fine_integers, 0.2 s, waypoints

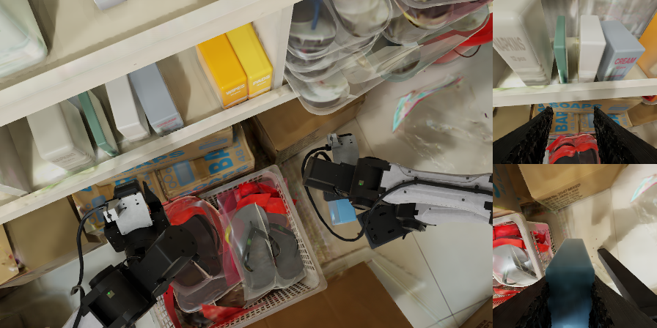R 126 -259 358, 20 -4 -98, -24 -97 -1, 31. L 235 129 591, 86 -7 -50, -9 -100 -1, 49. Camera 56 -10 1558, 15 -6 -99, -40 -92 0
12588,-25853,35751,30854,-3788,3168,3104,23453,12945,59053,26827,-1234,15555,4892

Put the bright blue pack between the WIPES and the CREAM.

12581,-25863,35749,30836,-3784,3149,26,19754,12540,57669,26359,-1458,16248,6214
